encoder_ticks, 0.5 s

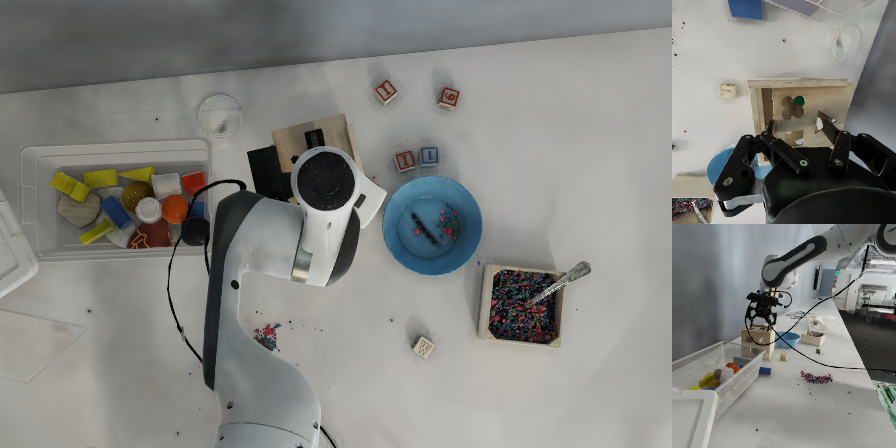R joints 4 21 -17 -101 11 130 64, 676 -126 131, 16 1 -99, 98 14 16, 84. Camera 513 -136 1301, 7 0 -100, -9 -100 0
2091,2287,1856,896,2177,3532,2781,84

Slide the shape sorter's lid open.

2080,2357,1873,987,2215,3537,2771,84
